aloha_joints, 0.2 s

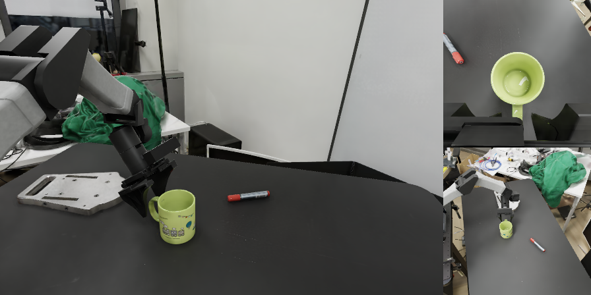R joints 4 155 118 -65 33 111, 459 -25 51, -14 -55 -82, -97 23 1, 62. Camera -21 -287 464, 89 17 -43, 20 -98 4
[0.069, 2.711, 2.064, -1.138, 0.571, 1.931, 0.84]

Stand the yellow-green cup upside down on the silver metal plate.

[0.068, 2.711, 2.064, -1.138, 0.571, 1.931, 0.80]
